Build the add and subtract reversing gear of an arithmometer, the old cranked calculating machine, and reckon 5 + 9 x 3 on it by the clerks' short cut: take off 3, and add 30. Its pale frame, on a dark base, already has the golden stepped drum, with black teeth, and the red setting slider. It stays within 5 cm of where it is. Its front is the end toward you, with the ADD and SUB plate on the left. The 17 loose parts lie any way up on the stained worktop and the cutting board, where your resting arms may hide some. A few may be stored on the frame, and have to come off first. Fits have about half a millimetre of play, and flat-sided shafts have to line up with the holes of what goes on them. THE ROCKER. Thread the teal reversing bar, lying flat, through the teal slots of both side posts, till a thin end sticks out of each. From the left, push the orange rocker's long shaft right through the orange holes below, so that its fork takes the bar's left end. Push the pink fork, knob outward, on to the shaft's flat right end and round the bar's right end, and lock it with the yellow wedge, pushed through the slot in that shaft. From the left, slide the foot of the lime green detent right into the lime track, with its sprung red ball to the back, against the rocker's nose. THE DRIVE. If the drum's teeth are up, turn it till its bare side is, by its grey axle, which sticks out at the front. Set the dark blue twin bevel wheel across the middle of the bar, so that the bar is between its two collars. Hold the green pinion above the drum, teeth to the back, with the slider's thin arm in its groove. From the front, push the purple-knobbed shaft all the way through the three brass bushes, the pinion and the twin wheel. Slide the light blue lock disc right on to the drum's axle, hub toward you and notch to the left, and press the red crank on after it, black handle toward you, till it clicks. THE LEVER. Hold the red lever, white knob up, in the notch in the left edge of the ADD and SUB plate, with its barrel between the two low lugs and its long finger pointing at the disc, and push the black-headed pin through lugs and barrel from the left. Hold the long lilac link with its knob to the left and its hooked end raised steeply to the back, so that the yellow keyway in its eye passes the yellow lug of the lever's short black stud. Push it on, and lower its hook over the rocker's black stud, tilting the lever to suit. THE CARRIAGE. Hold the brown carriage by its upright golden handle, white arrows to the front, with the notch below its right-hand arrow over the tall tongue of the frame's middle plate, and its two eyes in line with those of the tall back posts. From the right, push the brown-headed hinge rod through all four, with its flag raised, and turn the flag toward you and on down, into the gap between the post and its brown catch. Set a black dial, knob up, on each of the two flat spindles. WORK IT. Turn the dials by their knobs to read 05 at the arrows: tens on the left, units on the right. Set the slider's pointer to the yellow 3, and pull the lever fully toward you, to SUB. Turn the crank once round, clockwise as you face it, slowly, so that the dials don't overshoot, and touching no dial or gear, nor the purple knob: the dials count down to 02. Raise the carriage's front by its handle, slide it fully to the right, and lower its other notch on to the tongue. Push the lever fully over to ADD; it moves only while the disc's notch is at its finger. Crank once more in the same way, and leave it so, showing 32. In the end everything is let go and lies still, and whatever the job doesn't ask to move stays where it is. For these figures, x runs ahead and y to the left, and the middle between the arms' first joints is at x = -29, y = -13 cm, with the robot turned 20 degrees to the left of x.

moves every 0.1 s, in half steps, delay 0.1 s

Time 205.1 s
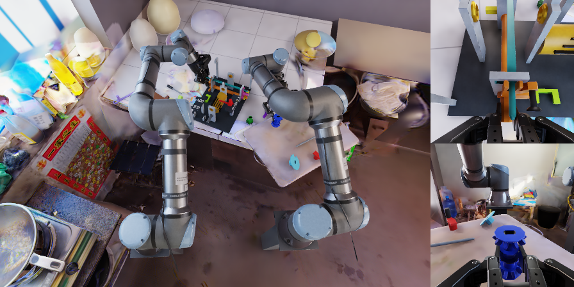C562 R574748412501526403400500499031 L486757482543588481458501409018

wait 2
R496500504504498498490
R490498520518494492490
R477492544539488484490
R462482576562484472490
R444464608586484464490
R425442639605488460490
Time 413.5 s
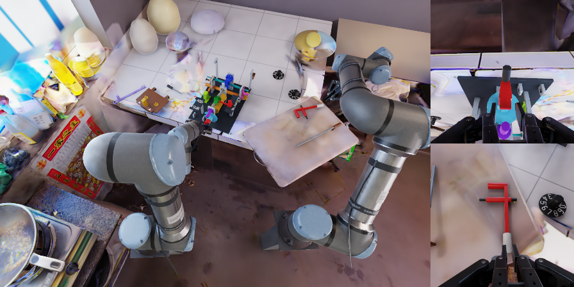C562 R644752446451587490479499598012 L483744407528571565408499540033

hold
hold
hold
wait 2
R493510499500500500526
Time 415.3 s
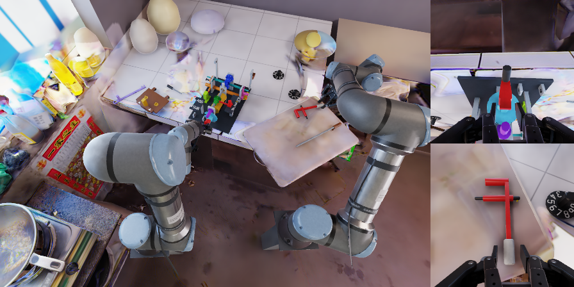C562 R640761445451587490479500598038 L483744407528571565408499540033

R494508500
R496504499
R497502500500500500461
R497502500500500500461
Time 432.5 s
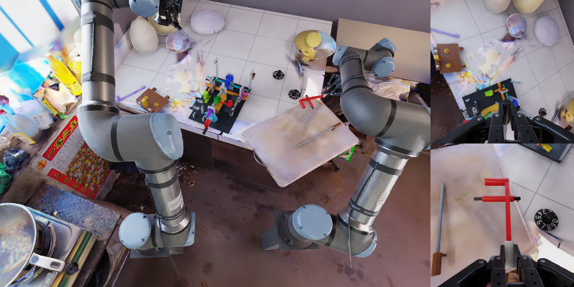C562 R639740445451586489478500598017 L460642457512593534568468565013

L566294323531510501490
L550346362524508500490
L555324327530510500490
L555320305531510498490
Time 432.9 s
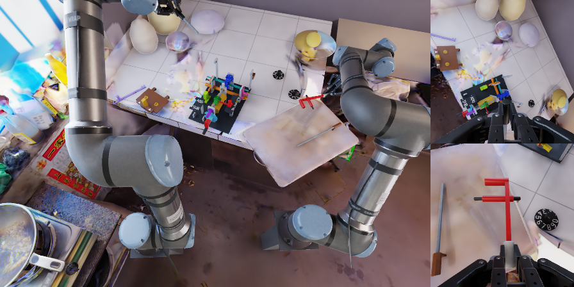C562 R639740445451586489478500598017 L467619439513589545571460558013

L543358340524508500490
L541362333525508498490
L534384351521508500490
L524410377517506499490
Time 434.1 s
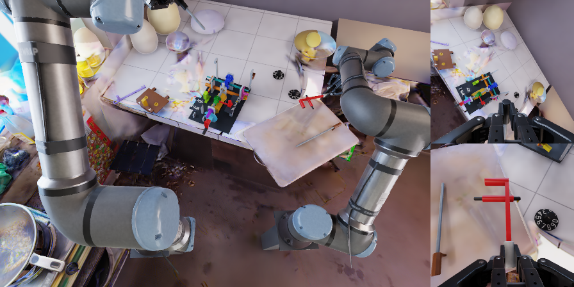C562 R639740445451586489478500598017 L475590405517579559573450546013

R484494509501496490490
R466488523502492480490
R444478539504486469490
R421466559507482456490
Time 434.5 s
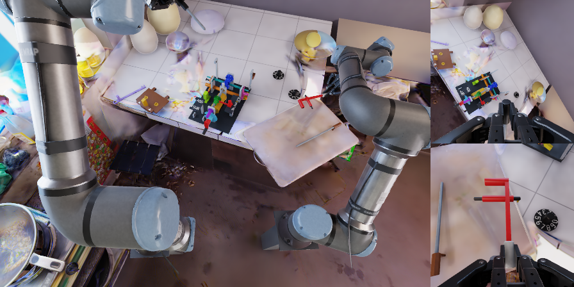C562 R637740446454588489477500597017 L475591405517579559573450546013

R398450576512478441490
R377430594520476432490
R353406608528476423490
R332378621539478420490
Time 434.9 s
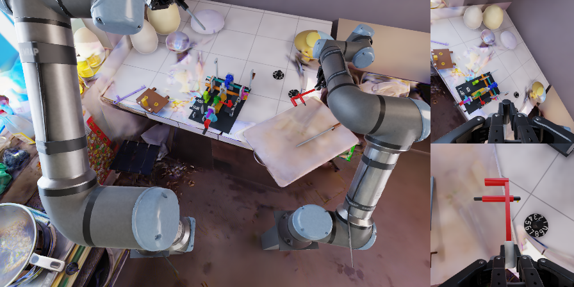C562 R626735455476596489469503595017 L475591405517579559573450546013

R308350626550482419490
R346374598543488439490
R330352595552490442490
R311328589561494447490
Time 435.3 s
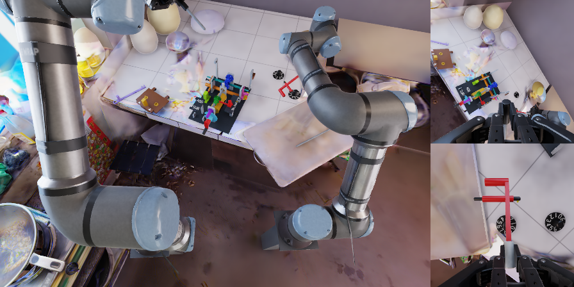C562 R606720469508600506461498592017 L475591405517579559573450546013

R347358567550494459490
R322330562560496460490
R306308550567498463490
R343344535555498474490
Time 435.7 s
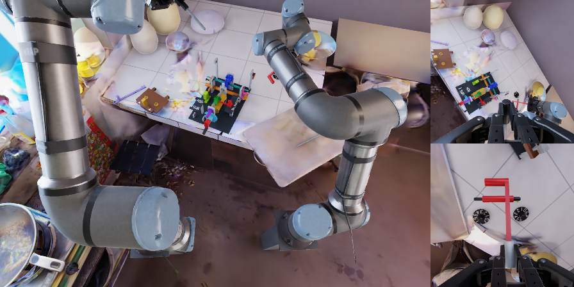C562 R586701478527592528457486589017 L475591405517579559573450546013

R326322522562500478490
R319310505567500482490
R356346500553502488490
R351336488556502491490
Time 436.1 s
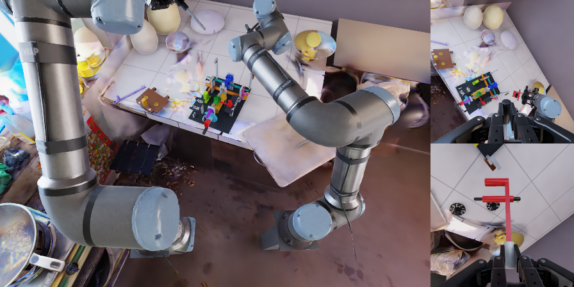C562 R565680482536579550454468583017 L475591405517579559573450546013

R357338477555502495490
R362340469554502497490
R379356465548502500490
R407388469537502501490
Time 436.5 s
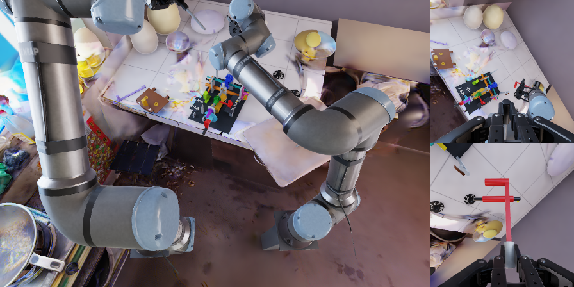C562 R547661480538564566453452574017 L475591405517579559573450546013

R441426477526502501490
R465456485516500500490
R483476493507500501490
R491488495
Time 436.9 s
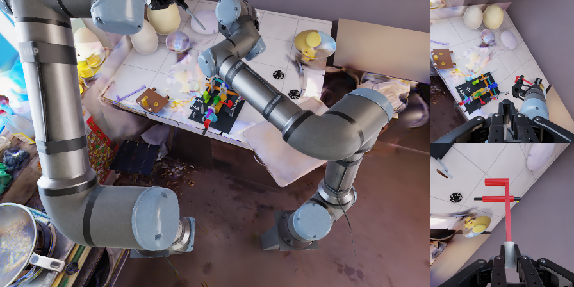C562 R538651477539556574454443568017 L475591405517579559573450546013

R497494497
R499496499
hold
R473516497498498496490
R399566488492492482490
R298634465482482463490
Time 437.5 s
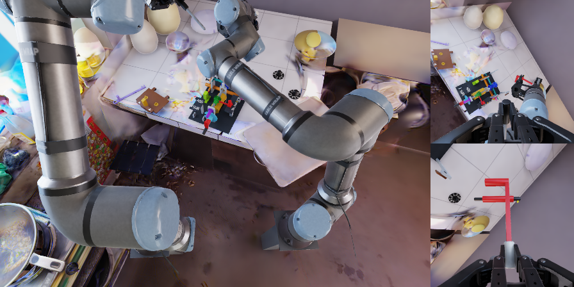C562 R537650476538555574453442567017 L475591405517579559573450546013

R310630467484482464490
R227684434478472446490
R287644442485478457490
R339610453490484467490
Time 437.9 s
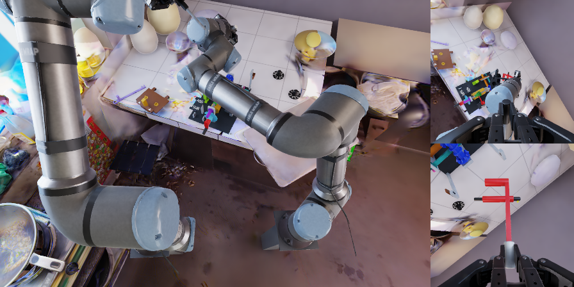C562 R513665472541554573441455567017 L475591405517579559573450546013

R280646417489474453490
R327614430492480461490
R249664379492466442490
R300630400494472455490
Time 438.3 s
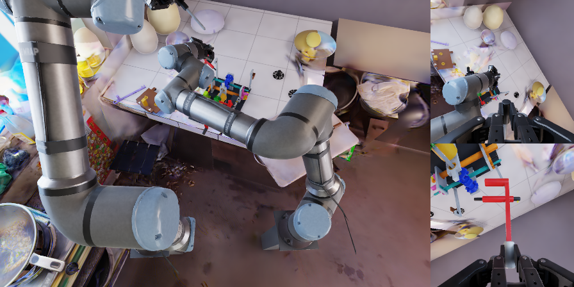C562 R492678465543551574430467563017 L475591405517579559573450546013

R259656361497464444490
R319620390499472456490
R310628371501468453490
R340608385502472459490
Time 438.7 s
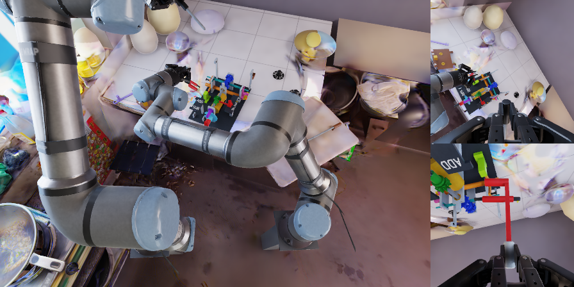C562 R463697450543542580416486552017 L475591405517579559573450546013

R383582412502478470490
R423556442502486480490
R458534468501492487490
R479520484500496494490
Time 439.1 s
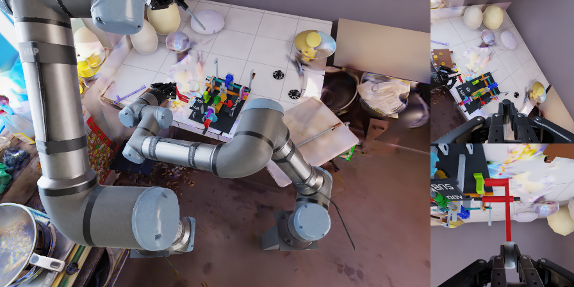C562 R447706439540536584410498544017 L475591405517579559573450546013

R491512492
R497510497
R500508500
R501506501
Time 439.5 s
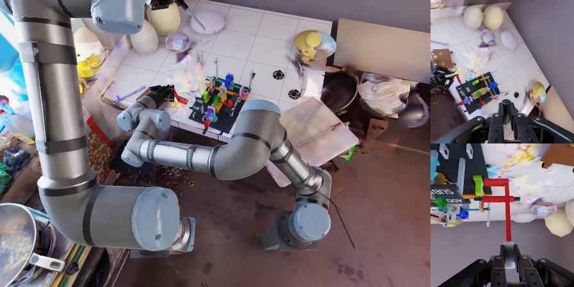C562 R445708437540535585410499543017 L475591405517579559573450546013

R501504501
hold
hold
hold
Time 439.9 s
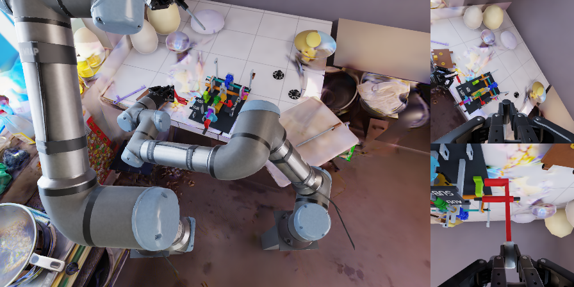C562 R445709437540535585410500543017 L475591405517579559573450546013

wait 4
R504510498
R505522497
R510532495
R508530497
R510534495
R510538495
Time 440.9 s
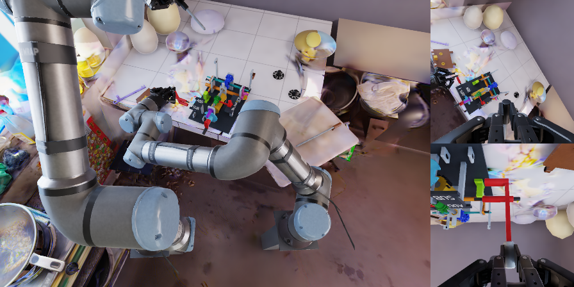C562 R446711437540536585410499543017 L475591405517579559573450546013

R511544494497500500490
R508536494
R512536492
R516536491
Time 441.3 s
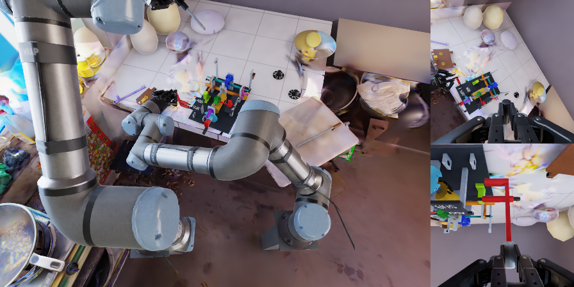C562 R448715436540536584410499543017 L475591405517579559573450546013

R516534491
R523530489
R528524487
R533516484
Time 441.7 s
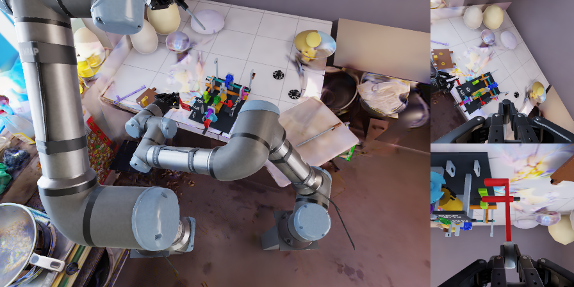C562 R450720435540537584410500543017 L475591405517579559573450546013

R534510482
R536506481
R536502481
R527500484
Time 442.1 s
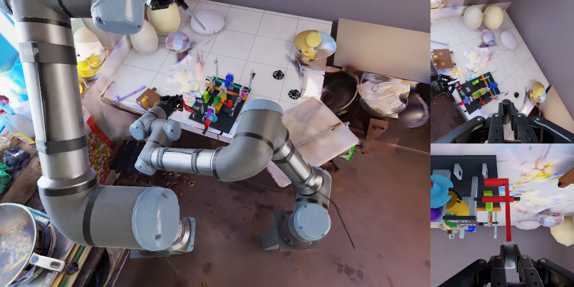C562 R454722434540537584410500543017 L475591405517579559573450546013

R526500486
R523500486
R522500487
R522498487
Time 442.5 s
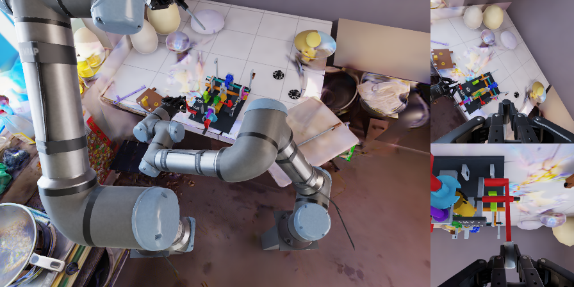C562 R457722432540537584410500543017 L475591405517579559573450546013

R521498489
R519498488
R518498489
R516498491
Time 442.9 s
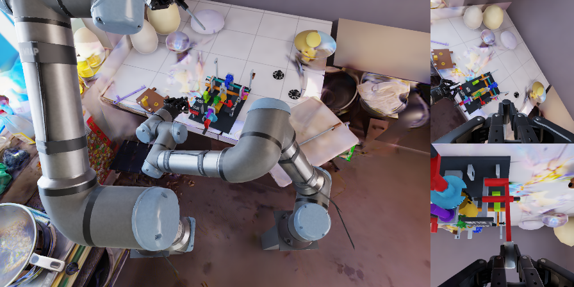C562 R460722431540537584410500543017 L475591405517579559573450546013

R514498491
R514498491
R512498492
R512498492
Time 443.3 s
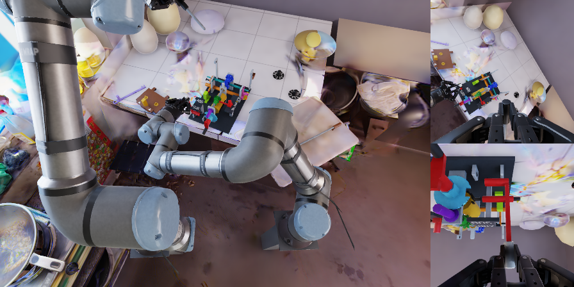C562 R462722430540537584410500543017 L475591405517579559573450546013

R511498494
R508498494
R507498495
R507498495
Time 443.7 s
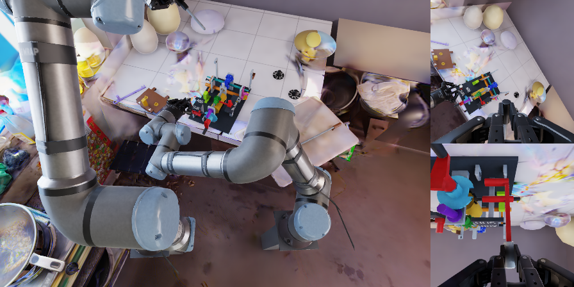C562 R463722429540537584410500543017 L475591405517579559573450546013

R507498495
R507498495
R505498494
R505498494
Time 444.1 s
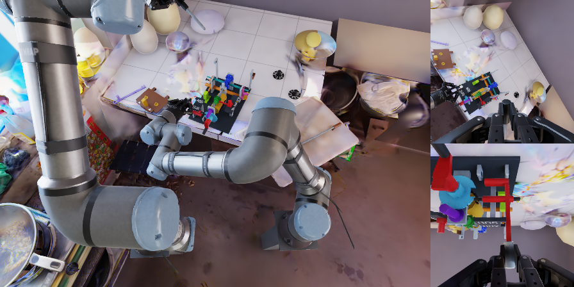C562 R464722429540537584410500543017 L475591405517579559573450546013

R505498494
R507498495
R507498495
R507498495
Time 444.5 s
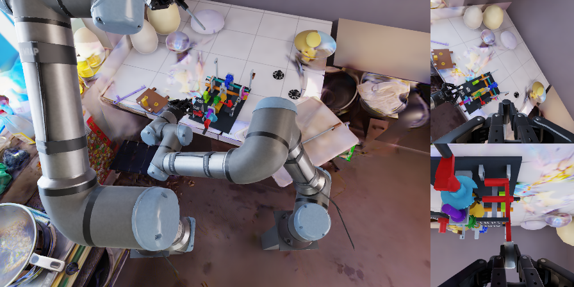C562 R465722428540537584410500543017 L475591405517579559573450546013

R505498494
R504498496
R503498497
hold
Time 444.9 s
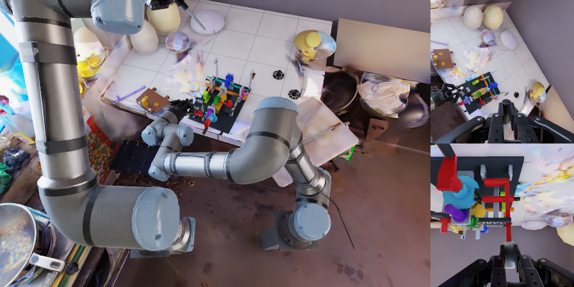C562 R466722428540537584410500543017 L475591405517579559573450546013

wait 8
R500502500
R499504501
R499510501
R499514501
R500514500
R500516500
